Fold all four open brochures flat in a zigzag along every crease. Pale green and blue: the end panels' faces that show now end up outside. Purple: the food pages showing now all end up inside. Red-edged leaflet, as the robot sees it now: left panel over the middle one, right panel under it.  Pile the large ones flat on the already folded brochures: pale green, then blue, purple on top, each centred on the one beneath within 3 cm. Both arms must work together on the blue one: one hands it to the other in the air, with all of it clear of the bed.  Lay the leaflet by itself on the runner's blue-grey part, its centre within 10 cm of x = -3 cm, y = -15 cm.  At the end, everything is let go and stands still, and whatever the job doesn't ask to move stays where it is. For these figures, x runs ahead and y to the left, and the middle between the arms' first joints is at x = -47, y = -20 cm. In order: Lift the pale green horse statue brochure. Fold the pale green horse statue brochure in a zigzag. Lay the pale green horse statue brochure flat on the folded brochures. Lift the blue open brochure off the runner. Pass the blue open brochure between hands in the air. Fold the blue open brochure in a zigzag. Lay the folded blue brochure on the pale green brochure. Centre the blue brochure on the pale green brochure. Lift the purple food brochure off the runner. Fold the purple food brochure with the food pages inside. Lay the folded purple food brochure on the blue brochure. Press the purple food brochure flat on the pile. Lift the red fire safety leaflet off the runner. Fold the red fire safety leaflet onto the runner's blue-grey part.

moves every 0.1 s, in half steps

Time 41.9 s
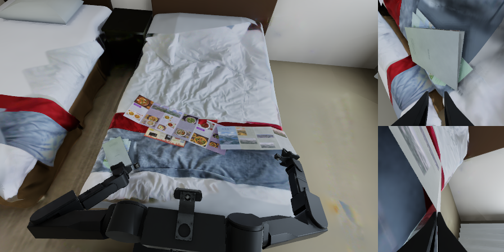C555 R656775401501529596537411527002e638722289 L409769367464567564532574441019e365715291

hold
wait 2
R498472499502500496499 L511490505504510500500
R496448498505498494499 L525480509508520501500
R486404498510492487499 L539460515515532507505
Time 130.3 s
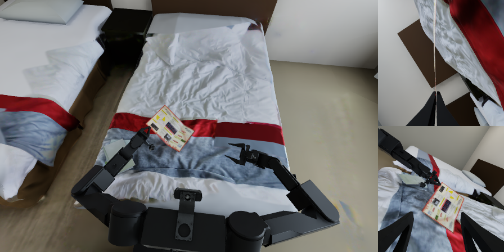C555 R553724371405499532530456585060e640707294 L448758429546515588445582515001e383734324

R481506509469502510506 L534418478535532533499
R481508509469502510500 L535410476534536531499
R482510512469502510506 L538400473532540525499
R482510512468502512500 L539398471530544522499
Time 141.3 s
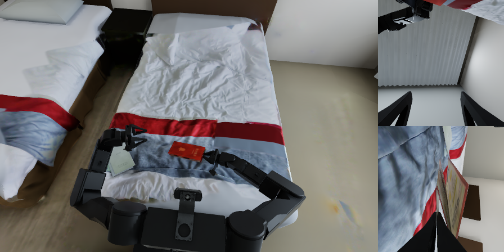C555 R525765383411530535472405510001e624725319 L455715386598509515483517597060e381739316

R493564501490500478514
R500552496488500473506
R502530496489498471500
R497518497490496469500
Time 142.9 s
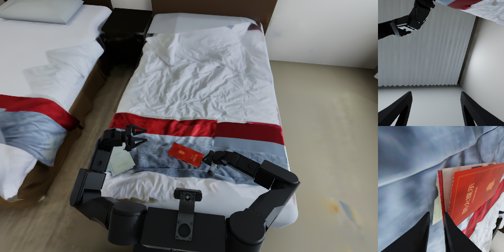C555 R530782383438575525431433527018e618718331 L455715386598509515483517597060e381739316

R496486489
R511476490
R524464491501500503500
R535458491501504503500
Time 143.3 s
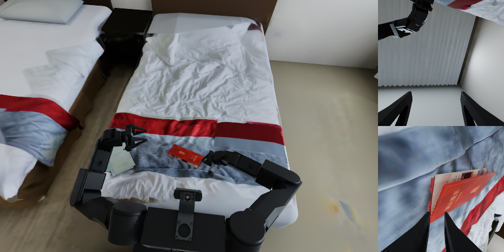C555 R530778380437574523431433526018e620715329 L455715386598509515483517597060e381739316

R527436499504504511500
R510416502508502521500
R509442504507502514500
R513482501
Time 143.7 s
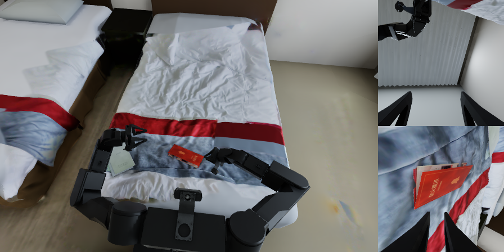C555 R532766380430567526438426524018e625712325 L455715386598509515483517597060e381739316

R508500501
R507500499
R509500500
R507500499
R508502501
R506502501
R504502500
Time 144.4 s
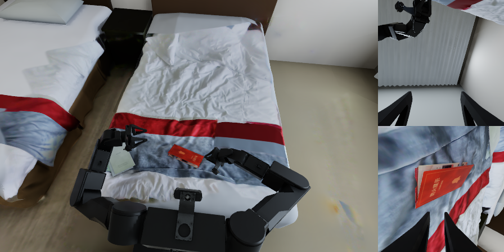C555 R532766380431567526437426524018e625712325 L455715386598509515483517597060e381739316

hold
hold
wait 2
R472506509500500496495
R444514519497500492495
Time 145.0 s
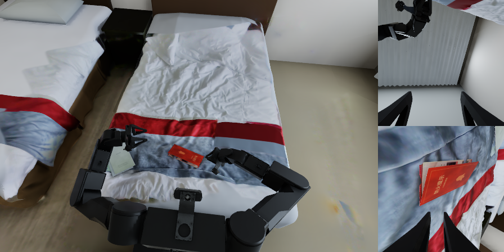C555 R532768381434570527435428526014e623712326 L455715386598509515483517597060e381739316

R412512520495496496500
R413510529498496495495
R429514532497500492495
R431518533497502492500
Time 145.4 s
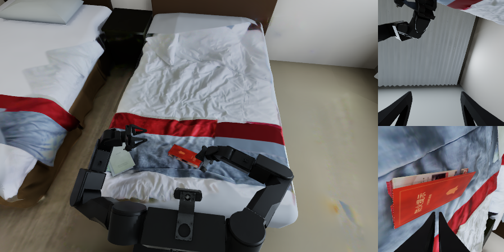C555 R516770384437573524431432526005e611716338 L455715386598509515483517597060e381739316

R430528528497500492496
R436540526497500492500
R455538522498500495500
R479552513
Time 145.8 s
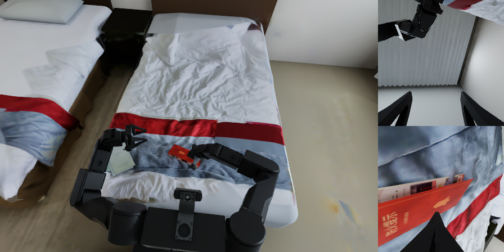C555 R506774388438575524430434525000e601720345 L455715386598509515483517597060e381739316

R497570507
R501572498495502496500
R495554496495502496500
R490530502
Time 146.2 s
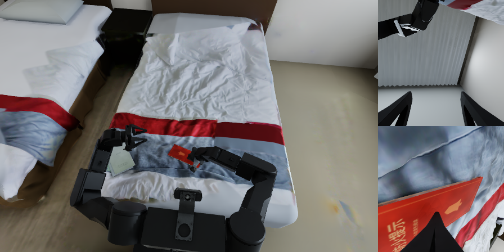C555 R506784389439576524429435527000e599724344 L455715386598509515483517597060e381739316

R492528503
R495526498
R496520498
R494474499
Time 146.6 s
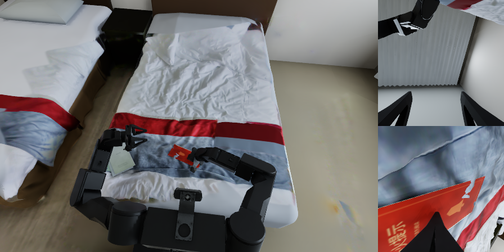C555 R507786389440577524429436528000e600724344 L455715386598509515483517597060e381739316

R496434500
R523408497505498509514
R554402496511496516513
R588442489504502511526
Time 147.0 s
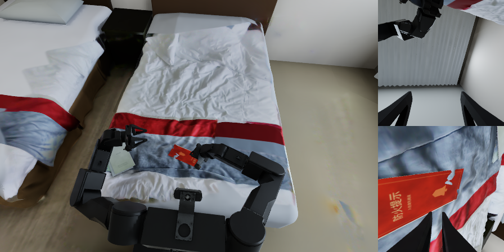C555 R514771388436573524432431526016e608718340 L455715386598509515483517597060e381739316

R576460488505502509517
R555460485506498511509
R532472488505496509500
R544476494504500506516
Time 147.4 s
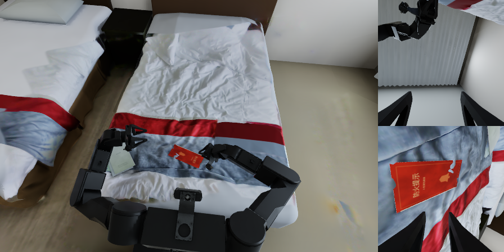C555 R525765386431567526437426525032e619714330 L455715386598509515483517597060e381739316

R550470492505500509516
R564468494506502507509
R550480496505502504500
R533482495505500504516
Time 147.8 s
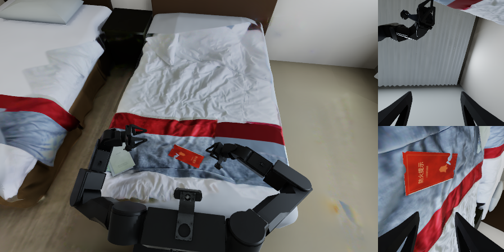C555 R535759385427562528442422523048e627711322 L455715386598509515483517597060e381739316

R526484490504498506516
R534488493503500503509
R531494494501502503500
R520494496
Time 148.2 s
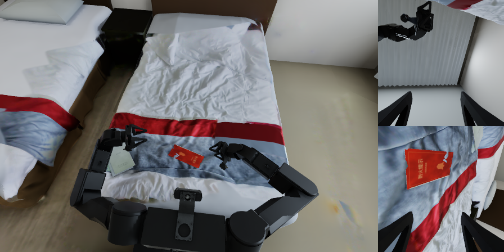C555 R541755384425559529445419521060e630709317 L455715386598509515483517597060e381739316

R514498493
R511498494499500502500
R511496496
R512496497501500503500
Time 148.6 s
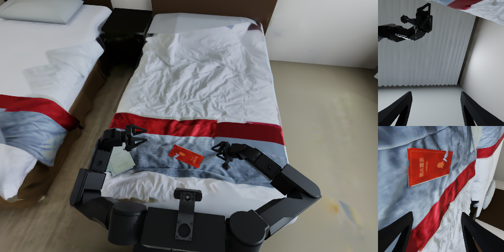C555 R543754384424558529446419521060e632708315 L455715386598509515483517597060e381739316

R513496495
R511502496
R503504497
R497504497
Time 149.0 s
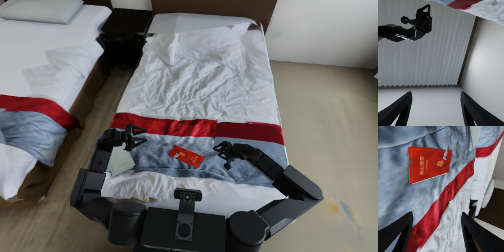C555 R545753383424558530446418521060e633707314 L455715386598509515483517597060e381739316

R497504497
R497504497
R497504497
hold
hold
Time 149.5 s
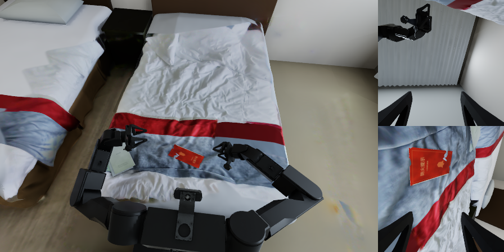C555 R545753383424558529446418521060e633708314 L455715386598509515483517597060e381739316

hold
hold
hold
hold
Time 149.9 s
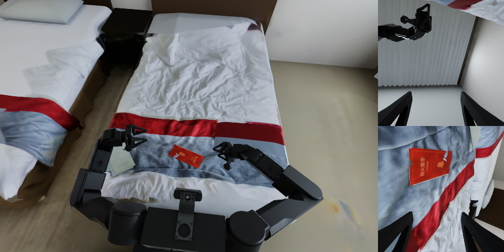C555 R545753383424558529446418521060e633708314 L455715386598509515483517597060e381739316

hold
hold
hold
hold
